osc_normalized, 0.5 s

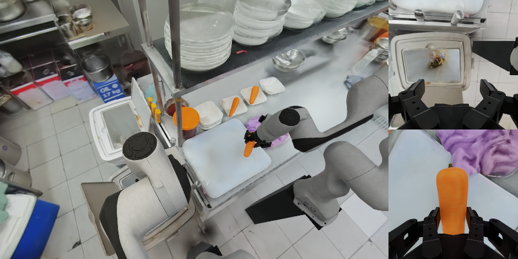R 341 -185 111, 20 -1 -98, -83 -54 -17, 40. L 332 309 296, -1 0 -100, -100 -2 1, 85. Camera 149 305 946, 43 -28 -86, -52 -85 2

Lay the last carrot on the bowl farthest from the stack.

[0.386, -0.650, 0.018, 0.115, -0.056, 0.032, 1.00, 0.000, 0.000, 0.000, 0.000, 0.000, 0.000, -1.00]
